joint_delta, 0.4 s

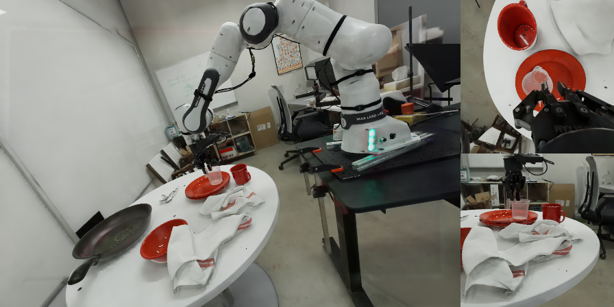R joints -9 43 -2 -94 -2 136 22, 668 -122 109, -3 -3 -100, 50 87 -4, 31. Camera 354 685 428, 20 -93 -30, -95 -11 -30

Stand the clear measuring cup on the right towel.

R505523494502494533507500
